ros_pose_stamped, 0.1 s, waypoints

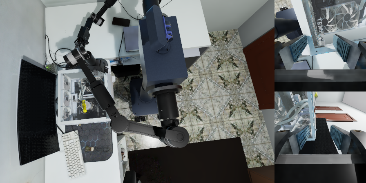R 533 -223 279, 36 93 6, -2 -5 100, 48. L 369 -59 284, 2 -6 -100, 98 -20 3, 58. Camera 152 318 1271, -2 -21 -98, -99 12 0
right_pose: {position: {x: 0.5328, y: -0.2231, z: 0.2795}, orientation: {x: 0.123, y: 0.674, z: 0.716, w: 0.133}}
right_gripper: {position: 0.0477}
left_pose: {position: {x: 0.3685, y: -0.0587, z: 0.2837}, orientation: {x: 0.775, y: 0.631, z: -0.012, w: 0.030}}
left_gripper: {position: 0.0579}

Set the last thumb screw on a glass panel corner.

right_pose: {position: {x: 0.5326, y: -0.2236, z: 0.2798}, orientation: {x: 0.121, y: 0.675, z: 0.715, w: 0.136}}
right_gripper: {position: 0.0498}
left_pose: {position: {x: 0.3684, y: -0.0593, z: 0.2836}, orientation: {x: 0.775, y: 0.631, z: -0.011, w: 0.030}}
left_gripper: {position: 0.0841}
